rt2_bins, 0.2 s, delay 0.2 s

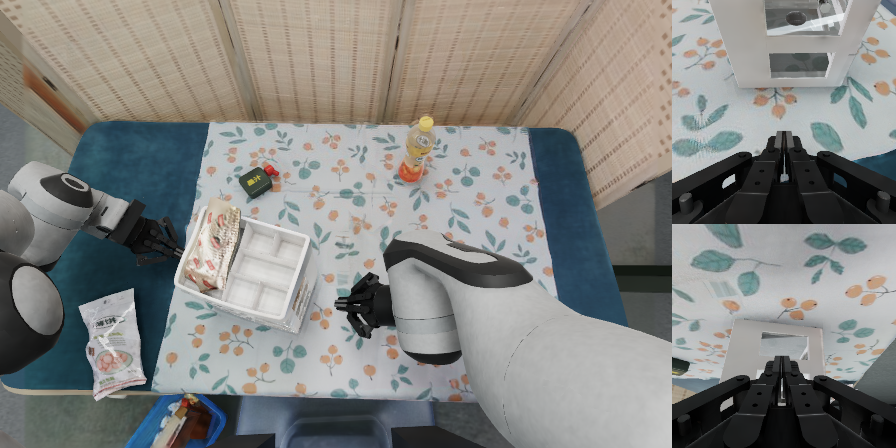R 353 -44 111, 19 70 -69, -98 22 -5, 1. L 501 334 49, -26 -66 -70, -93 36 1, 2. Camera 203 -28 869, 40 -1 -92, -5 -100 -1

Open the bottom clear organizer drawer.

0 131 136 120 128 129 127 254 125 121 127 128 128 128 255
